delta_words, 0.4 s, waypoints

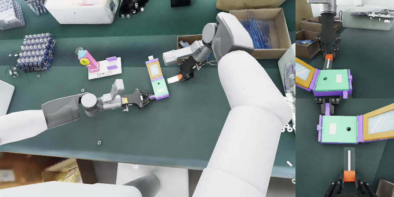R 21 712 358, -43 90 -10, -22 0 98, 24. L -121 721 269, 89 41 21, 23 -1 -97, 10. Camera 737, -17 92 34, 98 18 0

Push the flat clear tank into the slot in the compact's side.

R left 12 down 2 near 4 tipaway 0 close 12 L right 0 close 10
